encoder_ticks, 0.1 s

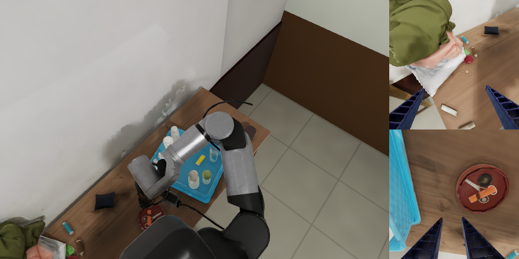R joints -103 -62 89 -121 92 -68 -28, 340 -106 80, 8 2 -100, -38 93 -1, 35. L joints 65 51 68 -131 125 53 137, 245 402 204, 73 -35 -59, -43 -90 0, 103. Camera 25 -61 1063, 37 -34 -87, -70 -71 -2
878,1340,3061,673,3091,1275,1724,35,2785,2631,2826,562,3476,2648,3610,103

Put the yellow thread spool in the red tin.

850,1226,3046,673,3016,1213,1875,36,2785,2631,2826,562,3476,2648,3610,103
